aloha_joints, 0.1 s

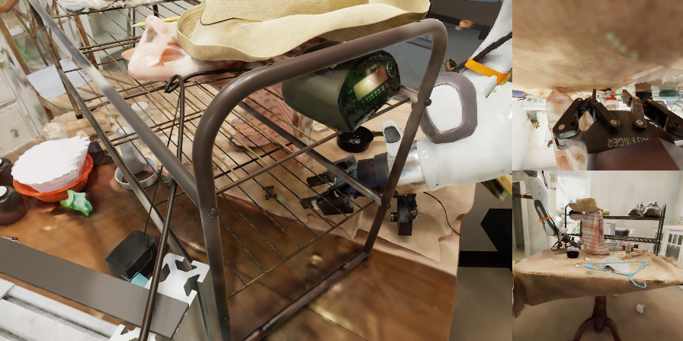R joints 64 47 -20 -104 -85 143 141, 582 406 33, 81 -21 -54, 25 97 0, 59. Camera 661 892 496, 4 -76 -64, -100 -6 0
[1.110, 0.822, -0.355, -1.810, -1.486, 2.491, 2.460, 0.70]

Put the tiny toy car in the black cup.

[1.108, 0.856, -0.355, -1.773, -1.485, 2.474, 2.457, 0.70]
